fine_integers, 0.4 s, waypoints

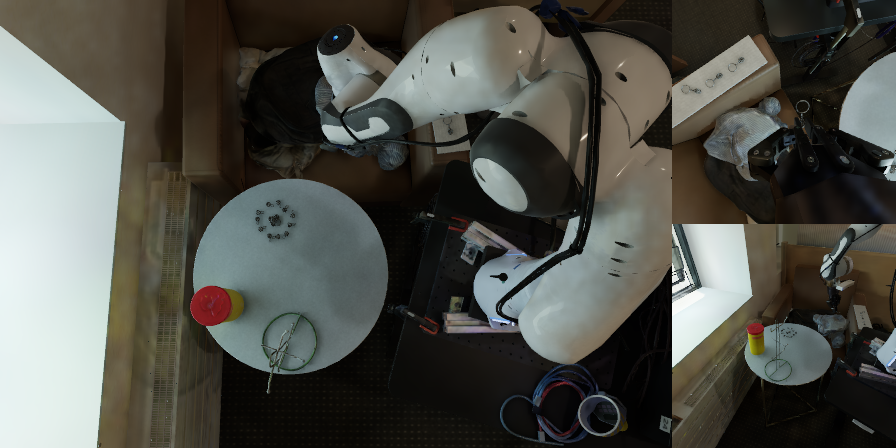R 383 -271 31, -32 7 -95, 21 98 0, 15. Camera 370 111 1011, 4 -15 -99, -96 -29 0
38321,-27133,3106,-2922,-27954,-468,1486

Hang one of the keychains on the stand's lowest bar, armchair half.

40195,-11860,5913,-8936,-24379,-2646,1
